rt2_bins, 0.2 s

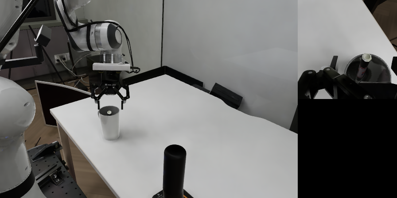R 402 202 145, -32 -37 -87, -82 57 6, 84. Camera -14 -527 630, 57 68 -47, 77 -64 0

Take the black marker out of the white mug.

0 128 128 128 128 128 128 0
